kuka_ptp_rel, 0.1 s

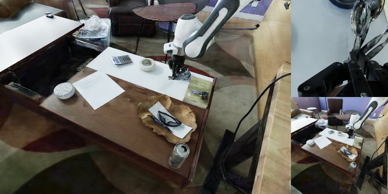R joints -28 74 10 -87 -31 159 -75, 586 -175 86, -1 -2 -100, -98 22 0, 13. Camera 327 507 696, 37 -53 -76, -80 -60 3

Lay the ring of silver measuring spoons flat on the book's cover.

PTP_REL {A1 -0.95, A2 -1.09, A3 -1.35, A4 -3.42, A5 0.68, A6 2.80, A7 2.00}
GRIP(0.0)
